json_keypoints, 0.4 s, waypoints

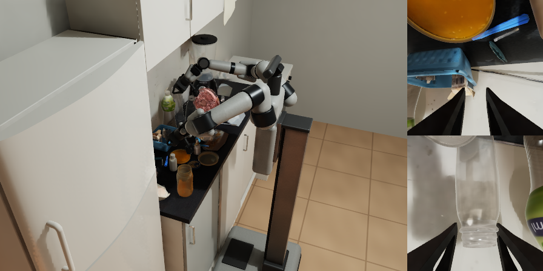R 598 -265 226, 68 -9 -73, -5 98 -17, 49. L 473 75 109, 65 -14 -75, 20 98 -1, 26. Camera -282 1478 1236, 31 -77 -56, -93 -37 0
{"right": {"points": [516.2, -253.8, 313.5, 599.5, -298.9, 232.2, 596.2, -231.1, 220.4]}, "left": {"points": [394.9, 92.1, 198.6, 477.5, 97.9, 108.7, 468.1, 52.9, 109.0]}}

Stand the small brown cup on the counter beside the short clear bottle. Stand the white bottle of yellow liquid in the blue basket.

{"right": {"points": [509.2, -253.5, 320.6, 593.3, -307.1, 241.0, 588.8, -222.4, 226.0]}, "left": {"points": [342.8, 148.1, 235.7, 414.1, 175.8, 134.6, 398.7, 95.5, 134.9]}}
